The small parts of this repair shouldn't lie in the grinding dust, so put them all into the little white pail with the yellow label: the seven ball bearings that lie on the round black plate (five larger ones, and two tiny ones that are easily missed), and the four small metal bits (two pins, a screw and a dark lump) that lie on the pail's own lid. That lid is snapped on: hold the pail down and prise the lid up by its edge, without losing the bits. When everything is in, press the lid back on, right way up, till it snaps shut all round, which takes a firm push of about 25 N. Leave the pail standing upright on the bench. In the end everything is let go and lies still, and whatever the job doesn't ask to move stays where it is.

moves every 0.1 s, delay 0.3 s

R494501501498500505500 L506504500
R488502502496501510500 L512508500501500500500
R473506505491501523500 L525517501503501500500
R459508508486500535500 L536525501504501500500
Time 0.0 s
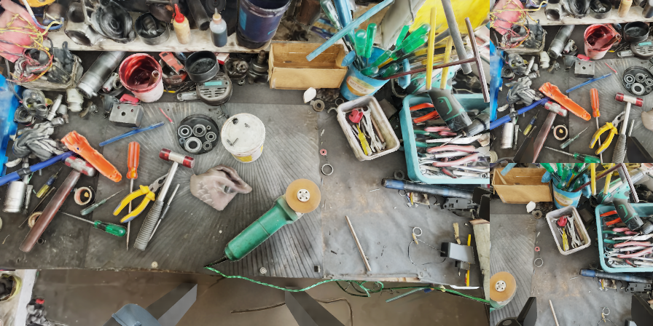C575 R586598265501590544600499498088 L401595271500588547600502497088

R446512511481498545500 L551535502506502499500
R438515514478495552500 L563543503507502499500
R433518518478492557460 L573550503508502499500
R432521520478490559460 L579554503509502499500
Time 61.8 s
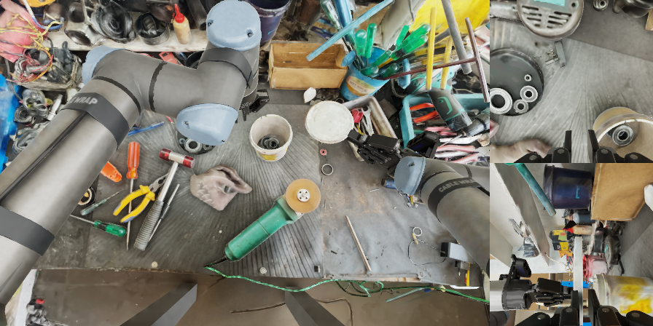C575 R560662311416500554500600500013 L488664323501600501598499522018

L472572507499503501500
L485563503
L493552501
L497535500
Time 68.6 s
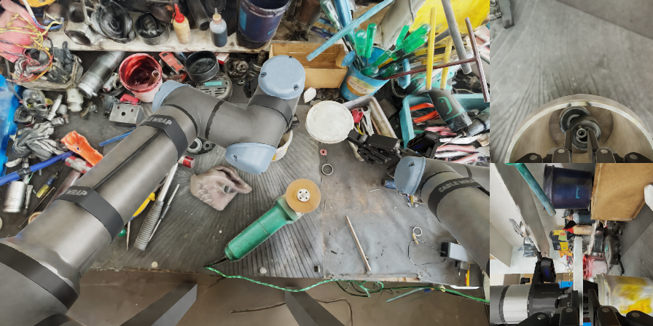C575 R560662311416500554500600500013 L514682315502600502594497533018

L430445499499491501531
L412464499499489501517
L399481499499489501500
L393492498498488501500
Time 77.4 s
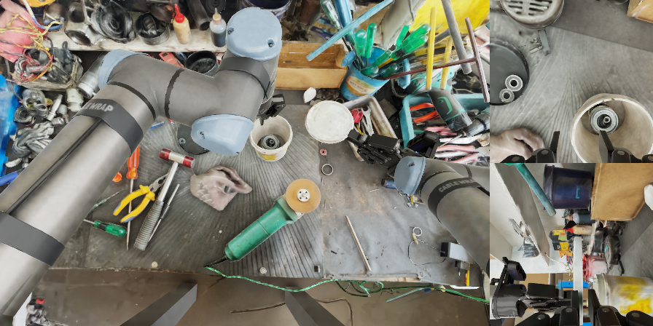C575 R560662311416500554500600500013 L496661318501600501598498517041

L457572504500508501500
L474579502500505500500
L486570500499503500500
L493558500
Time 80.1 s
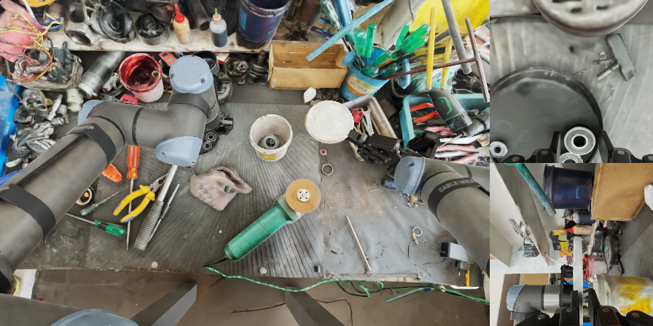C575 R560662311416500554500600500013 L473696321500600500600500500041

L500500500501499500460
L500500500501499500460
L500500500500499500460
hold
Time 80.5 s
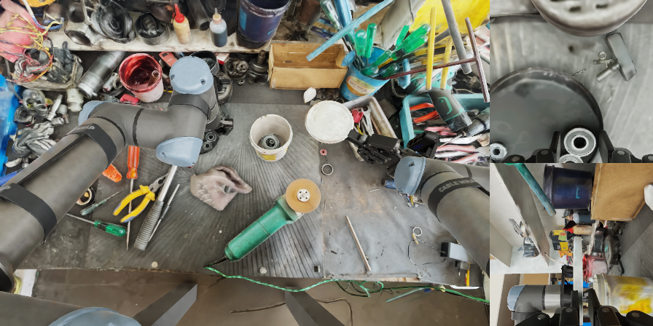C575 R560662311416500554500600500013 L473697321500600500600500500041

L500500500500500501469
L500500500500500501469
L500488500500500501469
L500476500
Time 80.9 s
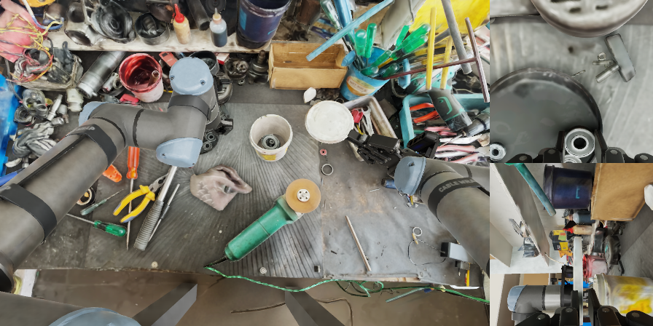C575 R560662311416500554500600500013 L473697321501600500600499501031

L500449500
L501424501
L507406499
L513394498500499499490
L539409494501498499490
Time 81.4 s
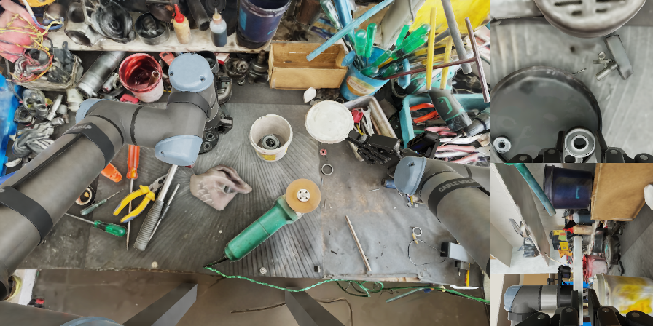C575 R560662311416500554500600500013 L473690321500600500600500501031

L563427490501497498490
L586451487501496498490
L601470485502496498490
L602499485502496498490
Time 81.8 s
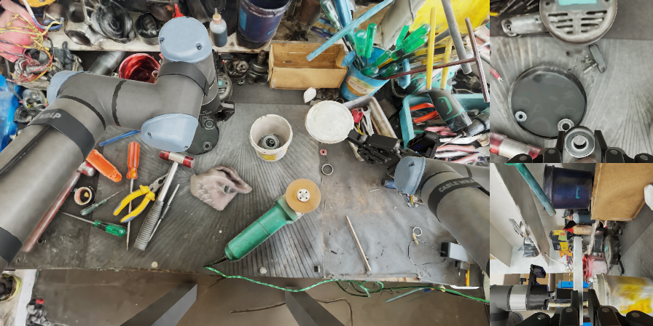C575 R560662311416500554500600500013 L478668321500600500600500502031

L599524485501496498490
L575547489501497499490
L554562493
L532560496
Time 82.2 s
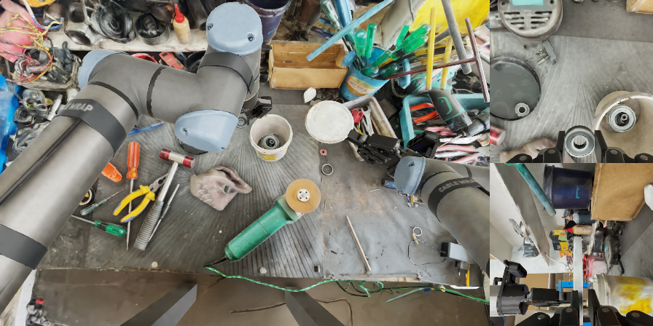C575 R560662311416500554500600500013 L501663317502600502600498506031

L518554497
L509538498
L504523499
L502512499
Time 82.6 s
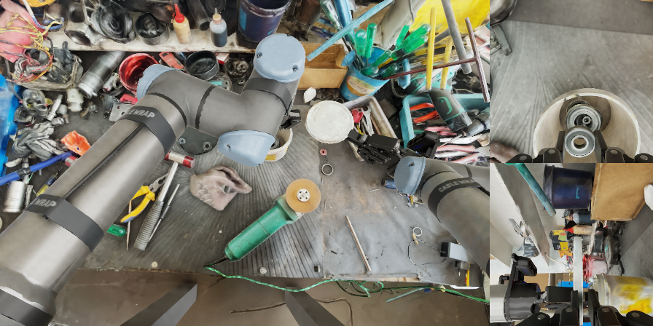C575 R560662311416500554500600500013 L513676316503600502600497507031

L501506499
L501503499500500500514
L501501499500500500506
L501500500500500500506
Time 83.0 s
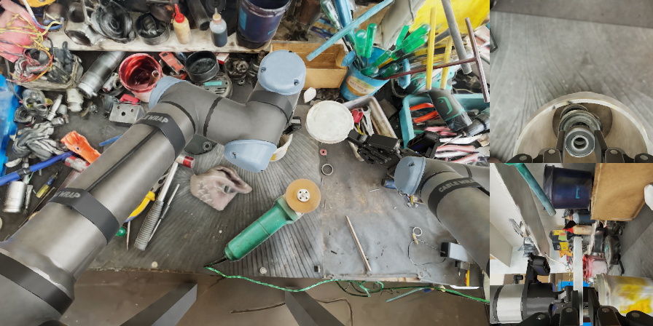C575 R560662311416500554500600500013 L514682316503600502600497507031

L501500500500500500506
L501500500500500500505
hold
hold
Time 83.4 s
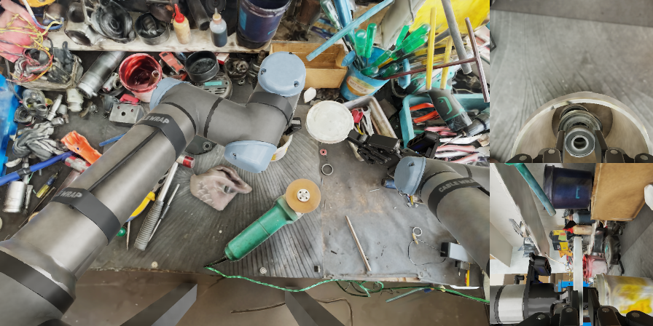C575 R560662311416500554500600500013 L514682315503600502600497508040

hold
L499489500500502500500
L499480500500504500500
L489460500500510500487
L480441500500516500487
L456442502500529500487
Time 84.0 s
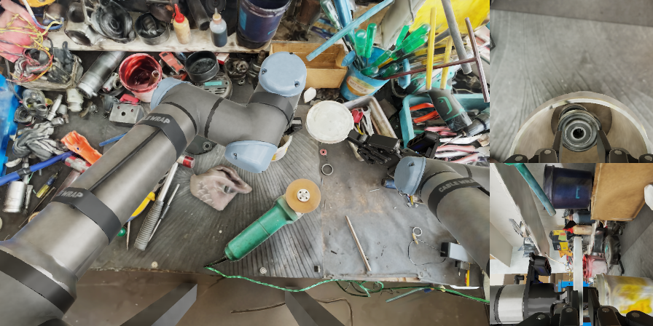C575 R560662311416500554500600500013 L514682315502600502600497507037

L436449503500541501490
L418464504500549501500
L405479503500553502500
L398489504500553502500
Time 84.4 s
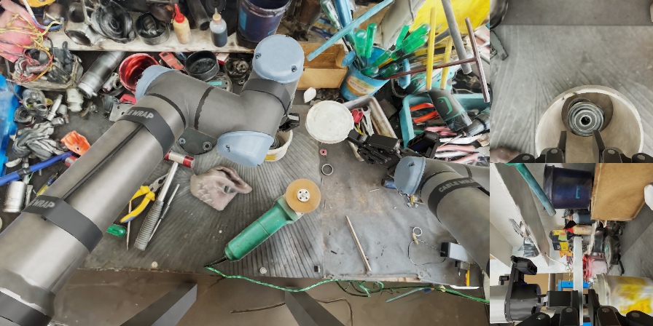C575 R560662311416500554500600500013 L508669316503600502599498490024

L394494504500552502500
L393502504500553502500
L394508504500554501500
L409531503500545501500
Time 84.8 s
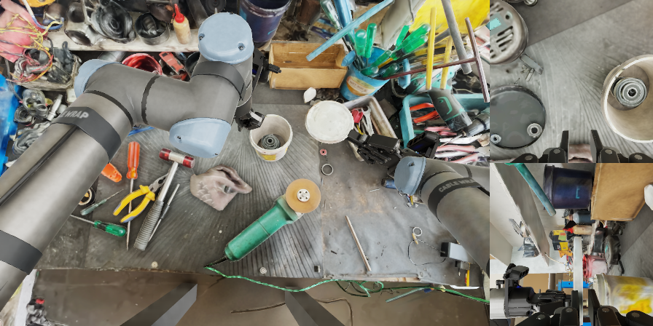C575 R560662311416500554500600500013 L486664317501600500586499448024

L425551502500537501500
L449563501500525501500
L468569501500517501500
L482562500500510500500
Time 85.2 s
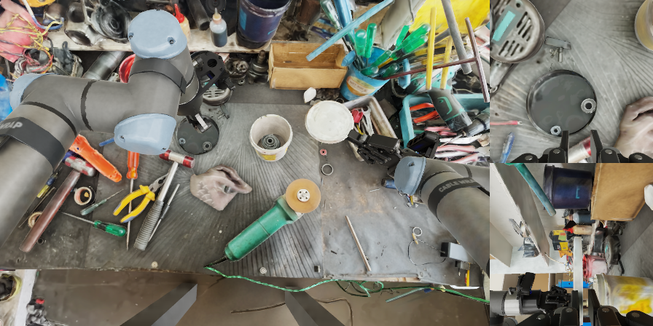C575 R560662311416500554500600500013 L460670319500600500555500417024

L491551499500506500500
L495535499500503500500
L497522499
L498512499
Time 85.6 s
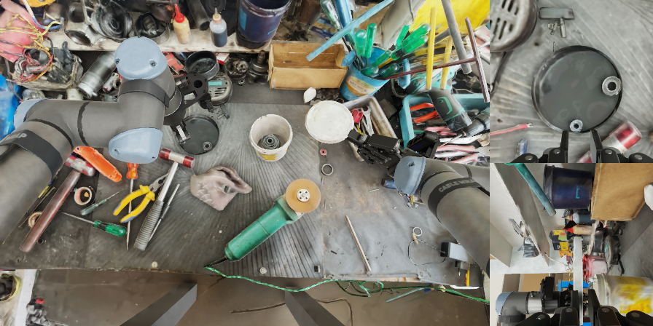C575 R560662311416500554500600500013 L455684319500600500546500411024

L499506499
L499503499
L499502499
hold
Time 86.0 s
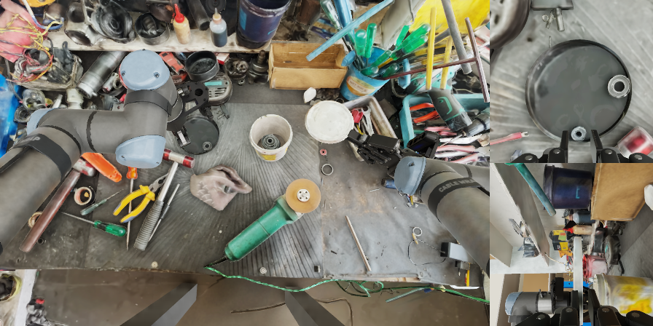C575 R560662311416500554500600500013 L454689319500600500545500411024

hold
hold
hold
hold
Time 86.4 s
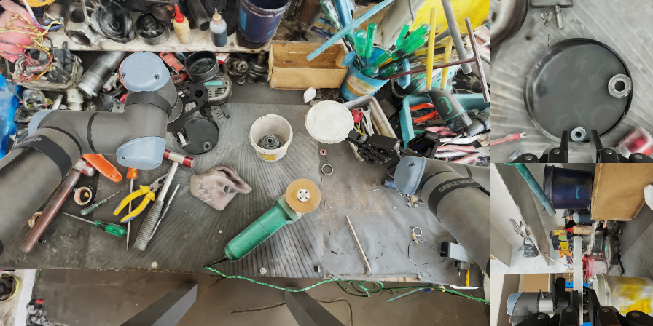C575 R560662311416500554500600500013 L454690319500600500545500411024

L500507500
L500515500
L500520500
L500524500
L500521500
L500517500
L500512500
L500508500500501500500
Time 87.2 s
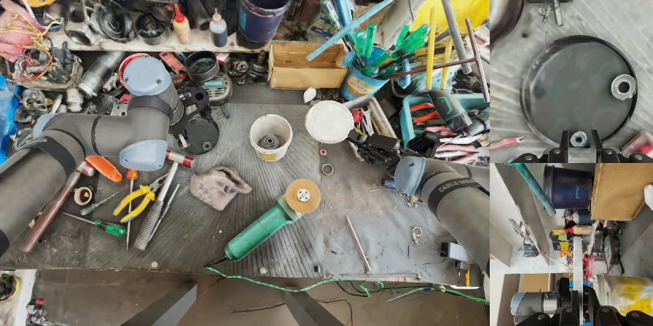C575 R560662311416500554500600500013 L454694319500600500545500411024

L500505500
L500503500
hold
hold
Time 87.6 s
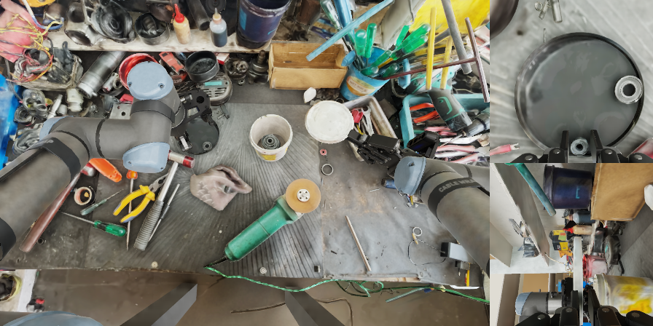C575 R560662311416500554500600500013 L454697319500600500544500410024

L500501500500500500476
L500500500500499500476
L500500500500499500476
hold
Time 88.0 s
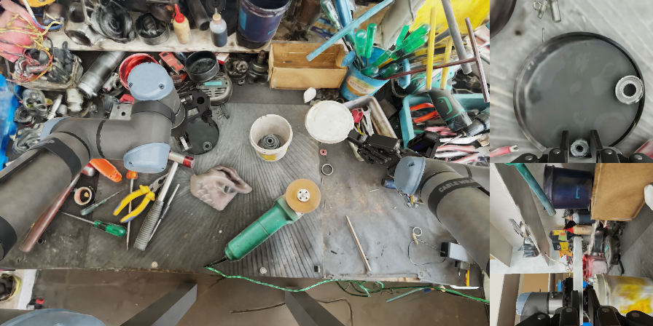C575 R560662311416500554500600500013 L454697319500600500544500410024

L500500500500500500483
L500500500500500500483
L500489500500499500483
L500479500
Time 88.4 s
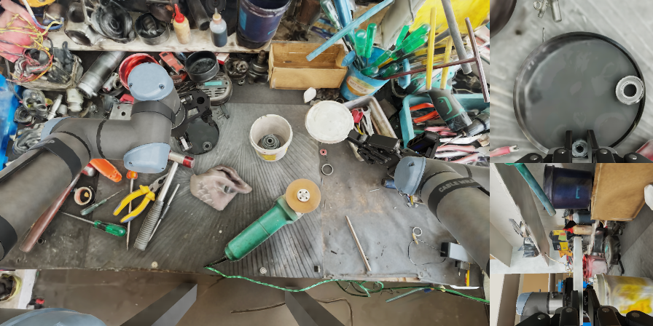C575 R560662311416500554500600500013 L454697319500600500545500410017

L500455500500496500490
L500433502500494500490
L503415501500492500490
L506403501500491500490
L527408499500480499490
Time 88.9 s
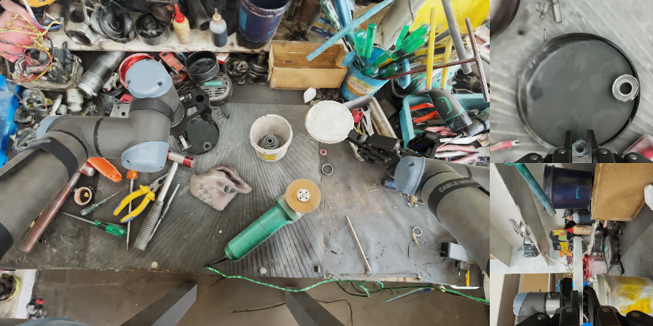C575 R560662311416500554500600500013 L454691319500600500546500411017

L546417497501470499490
L570440495501459498490
L587460494501452498490
L599476494501449498490
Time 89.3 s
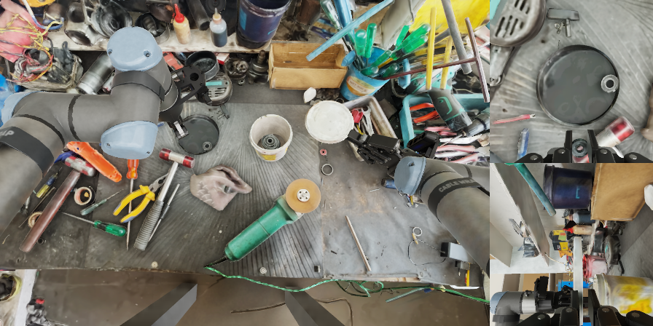C575 R560662311416500554500600500013 L457670319500600499557499418017

L605487494500447498490
L608496493500447498490
L610500493500447498490
L601519494500452498490
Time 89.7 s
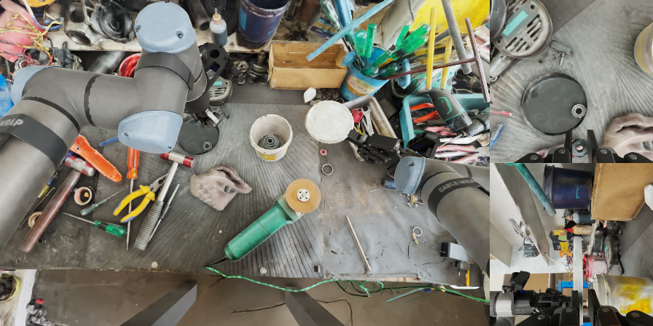C575 R560662311416500554500600500013 L478661317502600501584499446017

L592536494500456499490
L568552496500467499490
L547561498500477499490
L528556499500486499490
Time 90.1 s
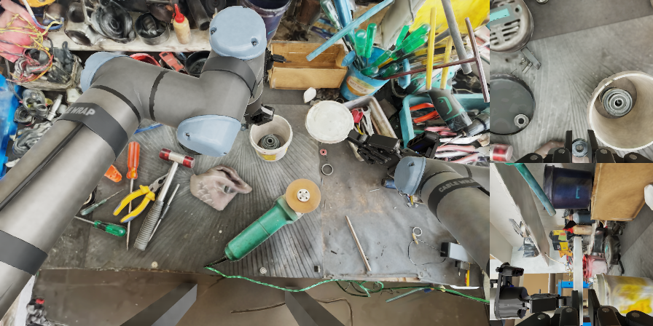C575 R560662311416500554500600500013 L502663316503600501599498486017

L515548500500492500490
L508533499500496500490
L505520499
L503511499
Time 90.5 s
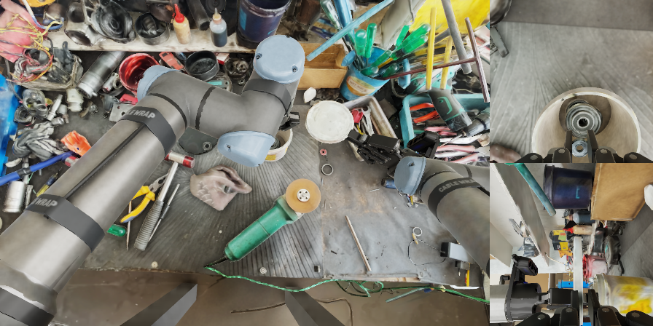C575 R560662311416500554500600500013 L513676316503600502600497505017

L502506499
L501503499500499500514
L501501499500499500505
L500500500500499500505
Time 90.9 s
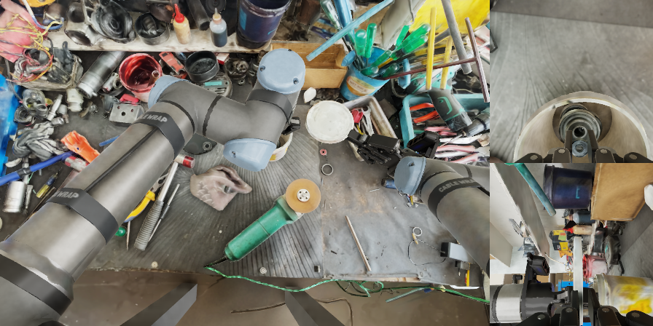C575 R560662311416500554500600500013 L514681316503600502600497507017

L500499500500500500505
hold
hold
hold
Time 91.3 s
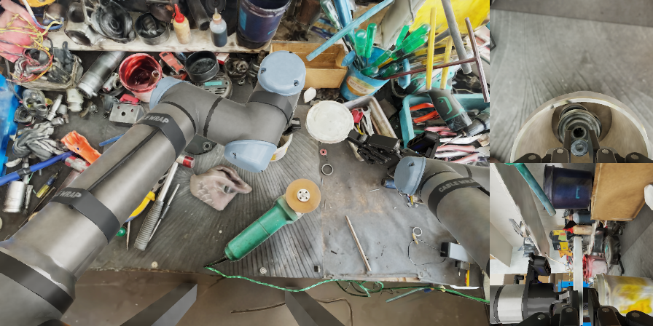C575 R560662311416500554500600500013 L514682315503600502600497508025

hold
hold
hold
L500489500500499500500
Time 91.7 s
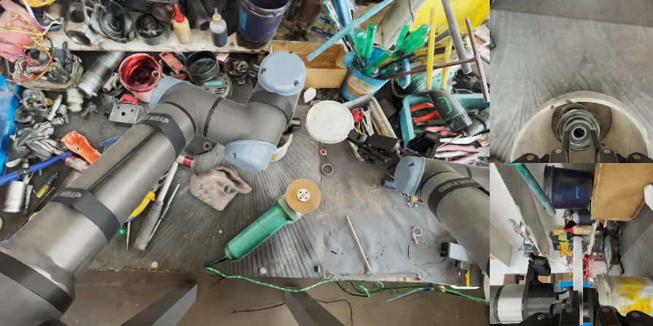C575 R560662311416500554500600500013 L514682315503600502600497508022

L500480500500498500500
L491460500500494500511
L483442500500490500511
L459444500500481500511
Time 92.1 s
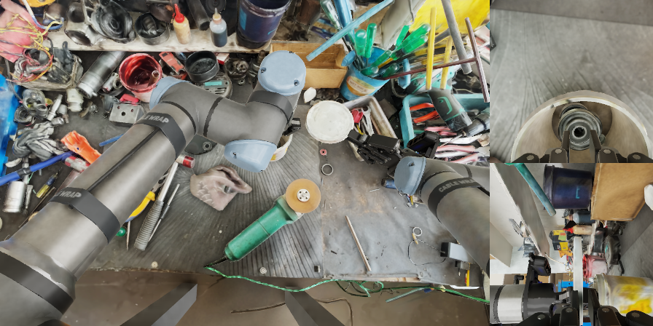C575 R560662311416500554500600500013 L514681315503600502600497508022

L437452500499472501511
L418467500499467501500
L406482499498464501500
L400496499498463501500
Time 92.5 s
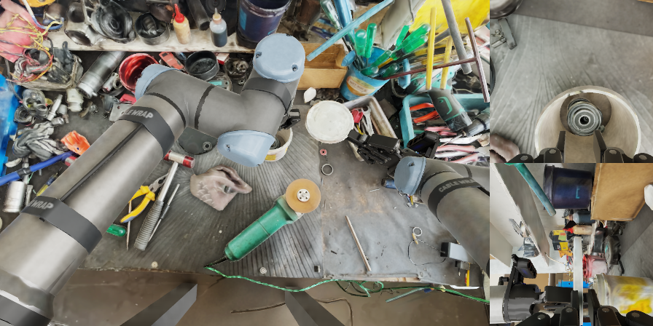C575 R560662311416500554500600500013 L509668315503600502598497518033

L398506499498463501500
L415531499499469501500
L431553499499476501500
L455565499500484501500
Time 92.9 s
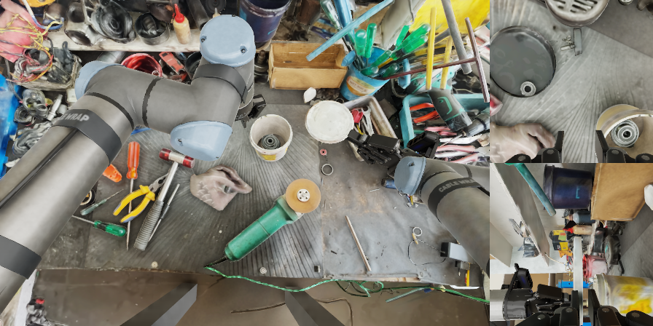C575 R560662311416500554500600500013 L486664316501600501589499546033

L473570499500489501500
L485562499499494500500
L492552499499496500500
L496535499
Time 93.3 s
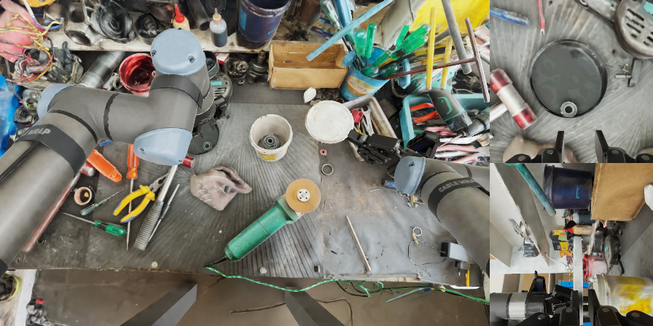C575 R560662311416500554500600500013 L471676316500600501578499562033

L498523499
L499513499
L499508499
L499505499
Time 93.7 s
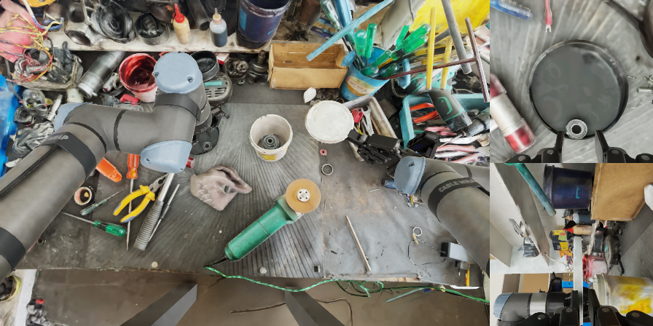C575 R560662311416500554500600500013 L469687316500600500577500564033

L499503499
L500502499
hold
hold
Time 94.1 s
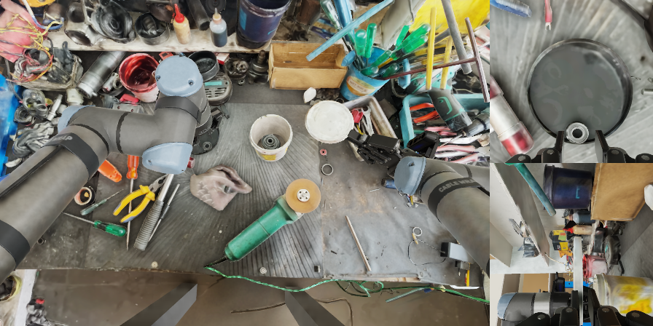C575 R560662311416500554500600500013 L469689316500600500576500565033

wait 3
L500508501500504500500
L500516501501507500500
L500521501501508500500
L500524501500506500500
L500521500500504500500
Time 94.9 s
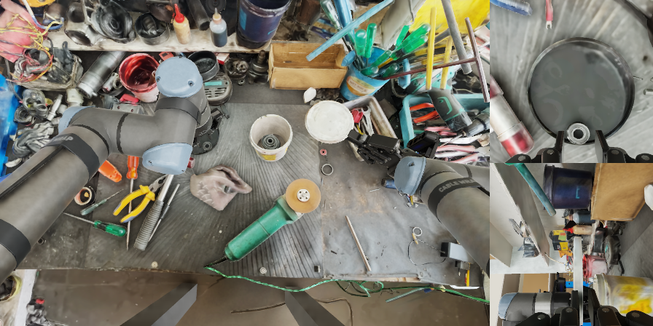C575 R560662311416500554500600500013 L469690316500600500577500564033

L500517500
L500512500
L500508500500502500500
L500505500
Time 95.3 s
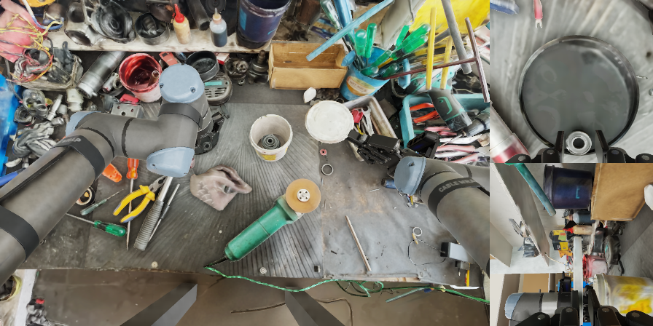C575 R560662311416500554500600500013 L469695316500600500580500560033

L500502500
hold
hold
L500500500500499500467
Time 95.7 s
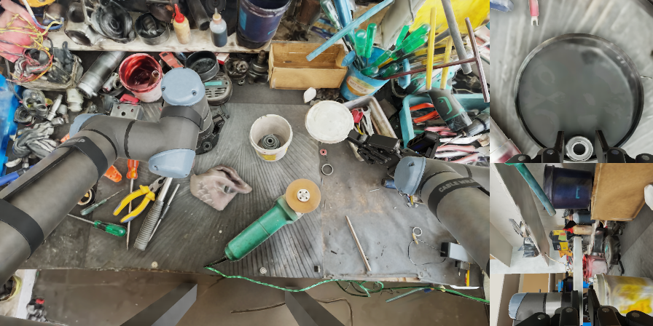C575 R560662311416500554500600500013 L469697316500600500581500559033

L500500500500499500467
L500500500500499500467
hold
L500500500500500500474
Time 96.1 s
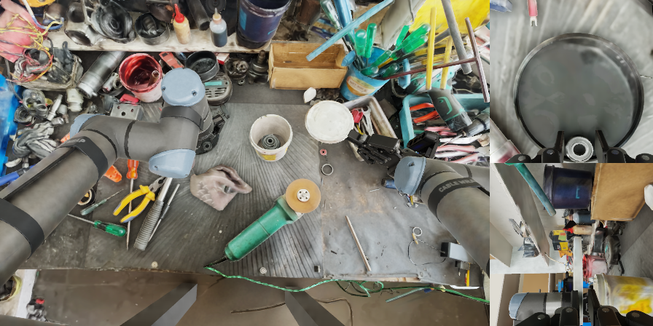C575 R560662311416500554500600500013 L469697316500600500581500559033

L500500500500500500474
L500490500500500500474
L500480500
L500457500
L500435501501501500490
L502416501501502500490
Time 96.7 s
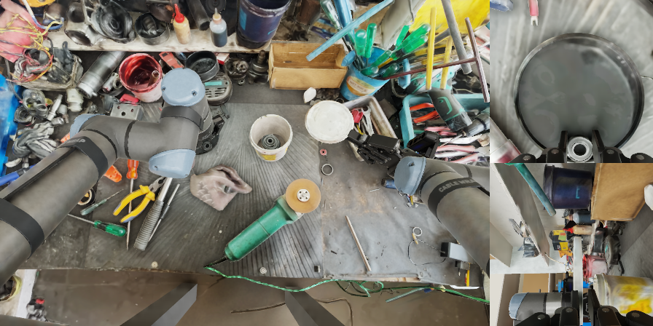C575 R560662311416500554500600500013 L469697316500600500581500559026

L504404501
L523407500501506500490
L542415499501510500490
L566438499502514499490
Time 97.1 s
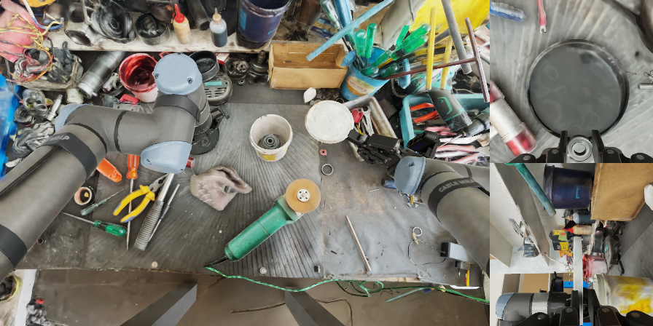C575 R560662311416500554500600500013 L469681316500600500581500559026

L584459498502516499490
L596476498502517499490
L603489498502517499490
L596513498502516499490
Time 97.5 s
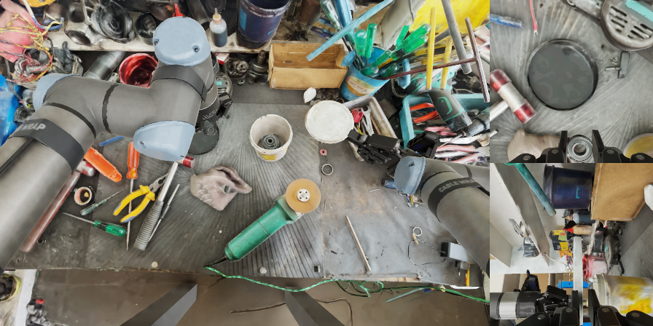C575 R560662311416500554500600500013 L480663316501600501585499552026

L587534499502515499490
L564550499501511499490
L544560501501508499490
L526554501501505500490
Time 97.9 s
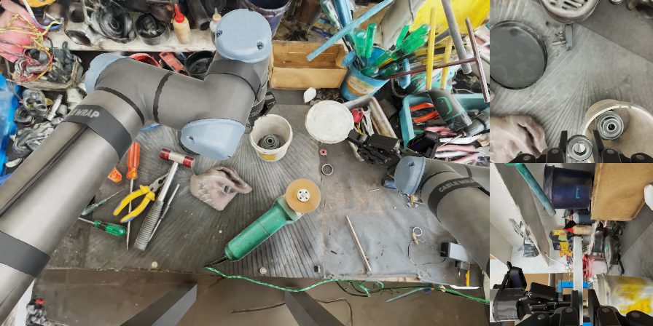C575 R560662311416500554500600500013 L503663315502600502592498540026

L514547501500504500490
L507532500
L503520500
L502511499
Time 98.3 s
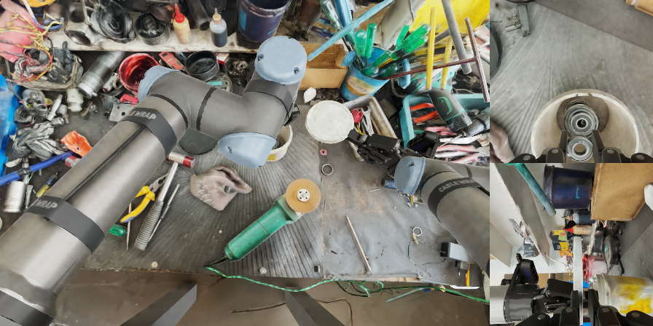C575 R560662311416500554500600500013 L513676316502600503594497534027

L501505499
L501503499500500500514
L501501500500499500505
L501500500500499500505
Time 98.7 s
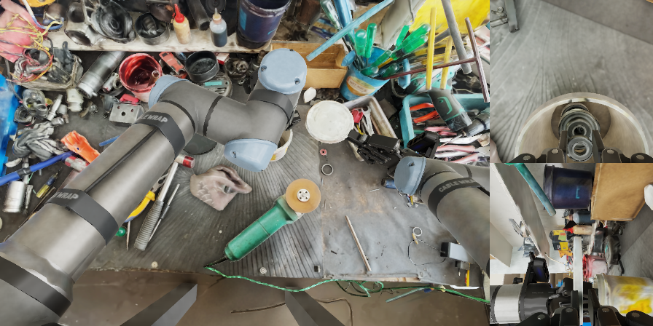C575 R560662311416500554500600500013 L514681316502600502594497533027

L500499500500499500505
hold
hold
hold
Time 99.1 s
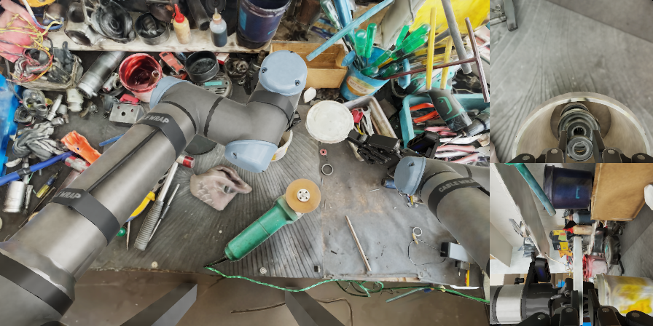C575 R560662311416500554500600500013 L514681315502600502594497533035

hold
hold
hold
hold
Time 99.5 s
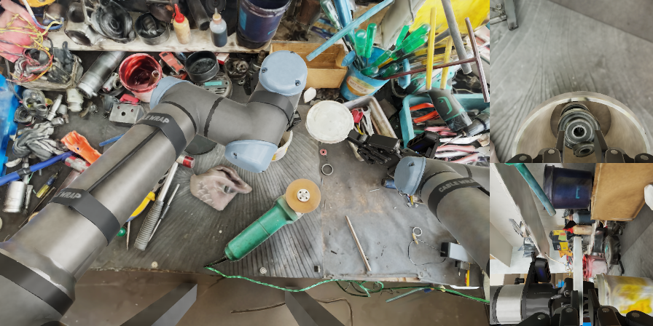C575 R560662311416500554500600500013 L514681315502600502594497533032

hold
hold
hold
hold
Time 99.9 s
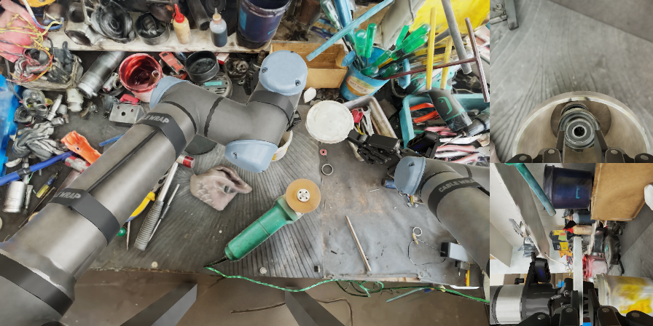C575 R560662311416500554500600500013 L514681315502600502594497533032

hold
L500489500503507500500
L499478500506514500500
R494501501499499500490 L495459498513529500468
R488502501499497500490 L492443495518543500468
R473503501499493499490 L480443489523554500468
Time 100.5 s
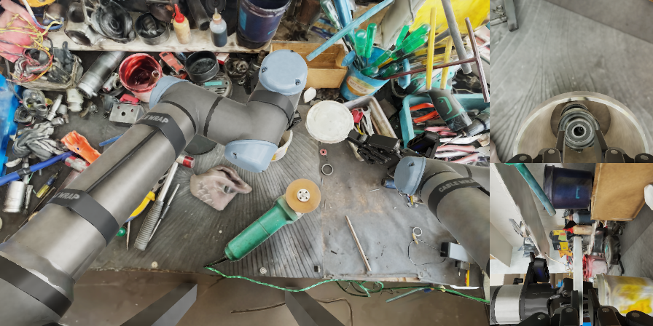C575 R560662311416500554500600500013 L514679316502600504595497531032

R460504502499489498490 L470447484526562500490
R448506502498485497490 L457457480524556501480
R440507502498483497490 L449465476521549501495
R437508502497482496490 L454476478516536501500
